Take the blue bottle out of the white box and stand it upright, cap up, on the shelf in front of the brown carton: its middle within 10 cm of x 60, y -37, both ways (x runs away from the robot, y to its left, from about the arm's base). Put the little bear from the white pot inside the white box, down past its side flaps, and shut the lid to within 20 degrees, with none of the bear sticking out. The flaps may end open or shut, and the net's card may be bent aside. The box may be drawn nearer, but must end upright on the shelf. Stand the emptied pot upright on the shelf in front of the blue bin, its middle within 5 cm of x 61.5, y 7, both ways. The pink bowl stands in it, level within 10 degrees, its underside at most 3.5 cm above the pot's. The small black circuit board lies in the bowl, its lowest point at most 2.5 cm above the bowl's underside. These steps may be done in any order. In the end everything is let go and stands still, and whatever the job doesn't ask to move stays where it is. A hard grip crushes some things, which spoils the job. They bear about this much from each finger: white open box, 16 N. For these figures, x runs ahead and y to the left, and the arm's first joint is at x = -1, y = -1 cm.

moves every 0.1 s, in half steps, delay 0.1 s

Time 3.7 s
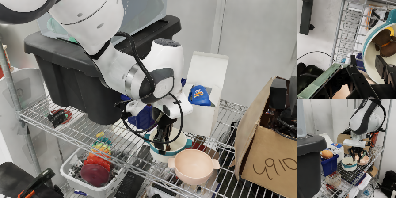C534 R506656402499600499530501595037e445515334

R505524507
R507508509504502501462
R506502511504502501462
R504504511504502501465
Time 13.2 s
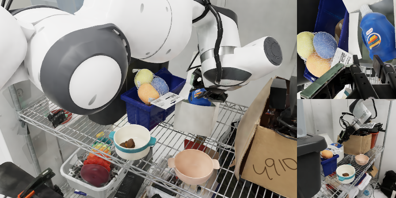C534 R533626442465570563574561473029e465542333

hold
hold
hold
hold
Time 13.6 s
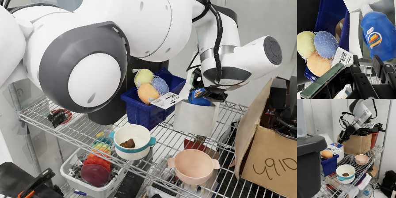C534 R533626442465570563574561473029e465542333

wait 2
R487514508
R473524516
R473524516
R480528523
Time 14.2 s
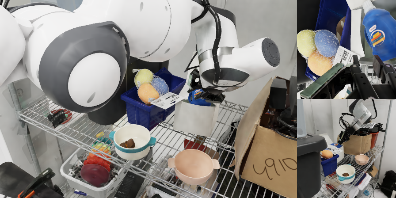C534 R531627443464569562573563473029e464541334

R490528525
R496528526501502494500
R502530527501502494500
R506528525501504494500
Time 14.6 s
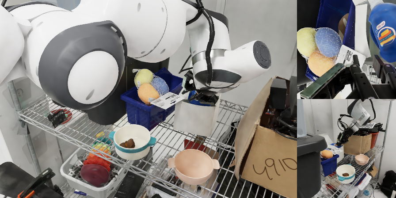C534 R527630444463570561573563473029e463541335

R508528524501504494500
R508528526501504494500
R506526525503504494500
R506526527503504496500
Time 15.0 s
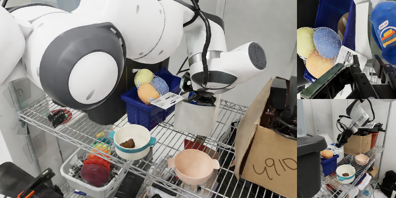C534 R526632446463570561573562473029e463542336

R508524526
R511522522
R513518520503502494500
R515518521501502494500
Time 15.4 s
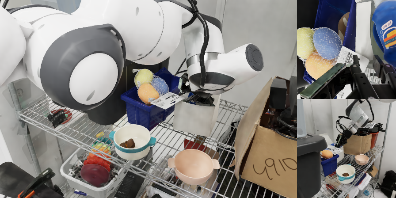C534 R525633447463570561573563473029e463543336

R515518521501502494500
R515518521501502494500
R515518519501502494500
R514518516
R512516512
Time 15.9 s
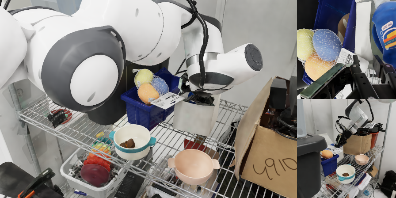C534 R525633448464570562574562473029e463544337

R511514510
R509514506
R508508503
R508500501
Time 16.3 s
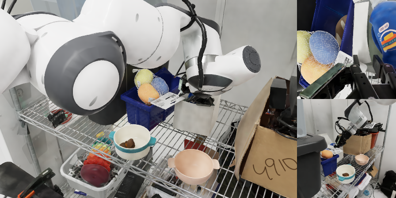C534 R525635450465570562574561473029e463546337

R507498497
R507498497
R505498497
R503498496
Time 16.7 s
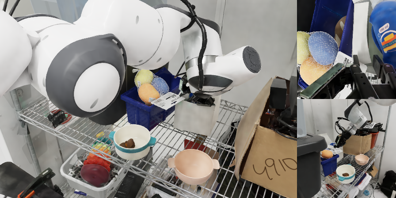C534 R526636450465570562574561473029e463547338

hold
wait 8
R494496501
R489494502
R485480504
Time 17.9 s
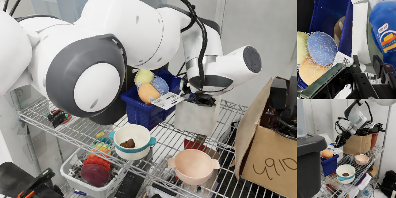C534 R526636450466570562574561472029e463547338

R483466505
R490464515504504499500
R494466521507506497500
R499476528509508497500
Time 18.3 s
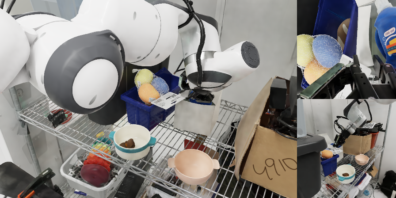C534 R526633452467570563575560472029e462546338

R498482536512510498500
R486482534512508500500
R473478532510506502500
R457478525508504503500
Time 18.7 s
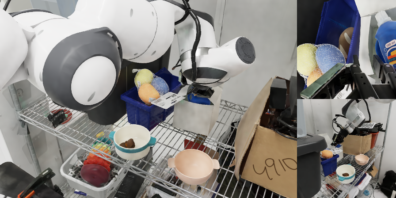C534 R527631456470570565576559471029e461545339

R446478520506502503500
R456480509
R465482500
R496470497504502499500
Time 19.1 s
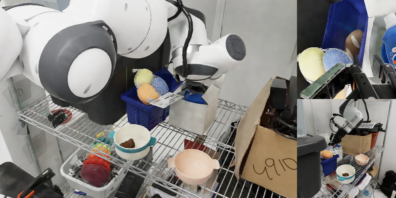C534 R522629460471569566575559472029e459543340

R519458497505502495500
R531462499501500482506
R535472500497496471506
R530486503490492460505
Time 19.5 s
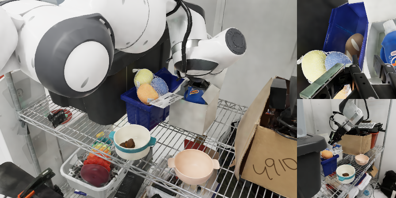C534 R525625460475570567578556471033e458541341

R523498508487488453500
R521504509486486451500
R521508507486484449500
R524508504484484449500
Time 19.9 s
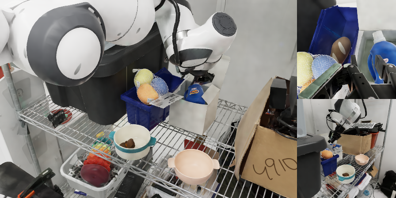C534 R529625462489579561589535470036e454540344

R526510500484484449500
R519512495488486464500
R517516495489488466500
R519518493489488468500
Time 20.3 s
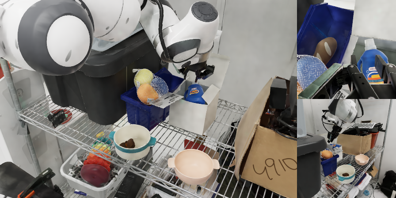C534 R532624464505584555596512473036e449540347

R519518493489488468500
R517518495489488468500
R517518497487488466500
R517518497487488466500
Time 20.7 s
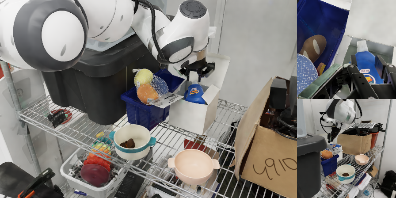C534 R536625464516585551597496477036e446541350

R511518496490490476500
R505518493494492485500
R504514490497494493500
R504512488497496495500
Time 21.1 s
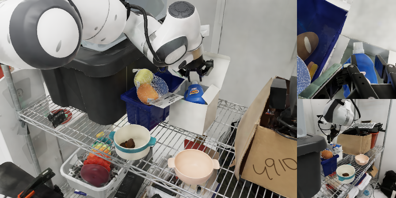C534 R537626465524584548597484480036e444542352

R504510488496496497500
R502512490
R499510492
R497508495
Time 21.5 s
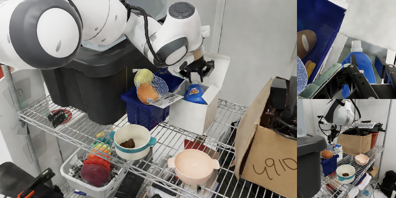C534 R538627464525584547597483481036e444542352

R498504498
hold
hold
hold
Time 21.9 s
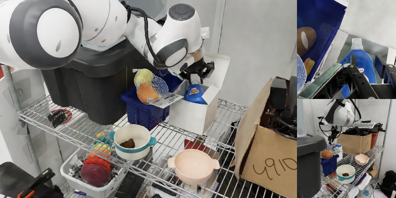C534 R538628463525585547597482482036e444542352

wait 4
R503504521510510504500
R508510538517520507500
R505518545517520507500
R502524551513516506500
R492520549510512504500
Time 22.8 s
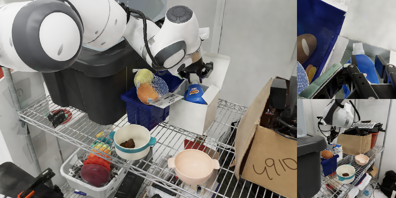C534 R537628466526583549596484476036e444544352

R484514548508508503500
R477508543506506503500
R473504540506506503500
R483502530504506501500
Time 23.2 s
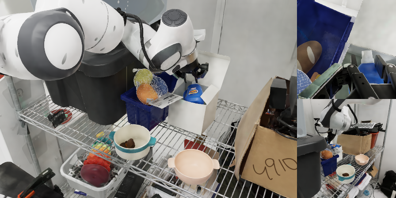C534 R534630471526582551596486475036e443548354

R495500519504506501500
R504500511502506500500
R518498501502506500500
R525496496502506500500
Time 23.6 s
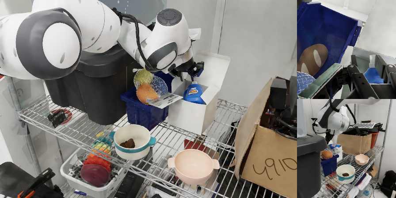C534 R531630473526582551596486475036e442548355

R525496494502506502500
R521496497504506503500
R521496497504506503500
R519494497504504503500
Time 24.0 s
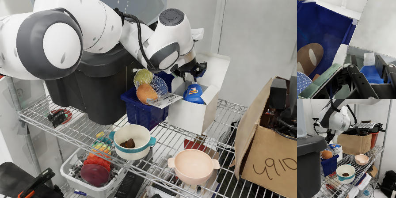C534 R533630472527582551595485474036e442548354

R521492495
R521492495
R517492497
R512492502
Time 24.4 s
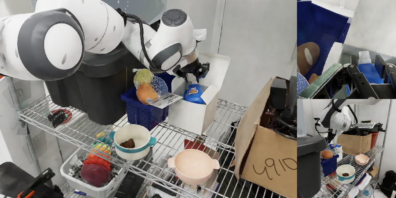C534 R536630470527582551595485473036e443548354

R505492505
R503492507
R503494507
R503494507
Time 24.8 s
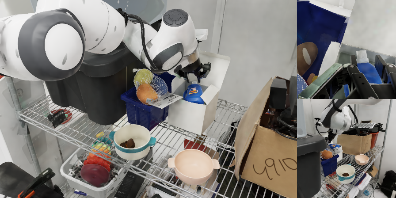C534 R537630470528582551595485472036e444548354

R503496505
hold
hold
R500504502
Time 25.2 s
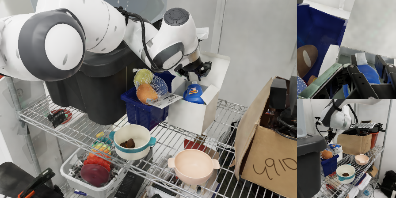C534 R537628471527581552595486471036e444548353

R498506502
R498504502
R500504502
hold
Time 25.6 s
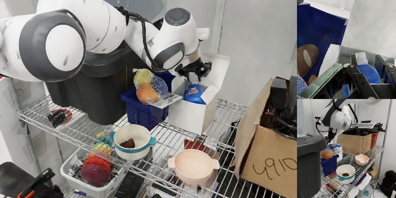C534 R537629471527581552595487472036e444549353

hold
hold
hold
hold
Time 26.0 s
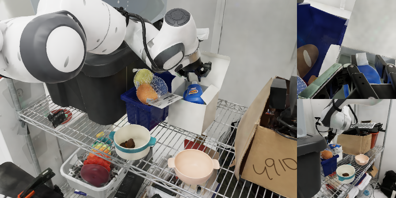C534 R537629471527581552595487472036e444549353

R501512504496504499500
R505522509494506499500
R508528513494508499500
R510530514494510497500
R508524513494510497500
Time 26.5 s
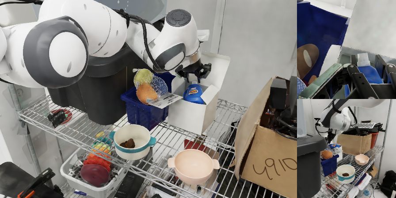C534 R537631472526582551595488472036e445553354

R508522511495508495500
R509518510495508495500
R511516508497506495500
R511516506497506495500
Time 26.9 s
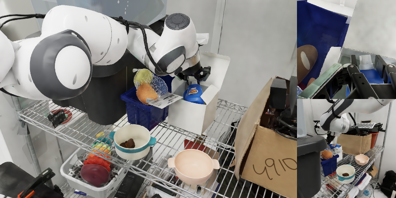C534 R537635473526583549595487471036e446559354

R512512504497506495500
R510508500496506497500
R510502500496506497500
R508498499496506497500
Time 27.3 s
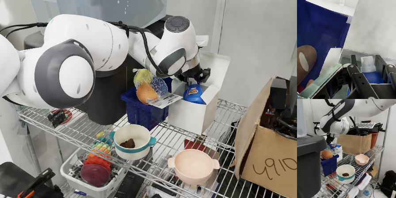C534 R538637474526583549595487471036e446564354

R509498497497506495500
R507498497497506495500
R505500497498506498500
hold
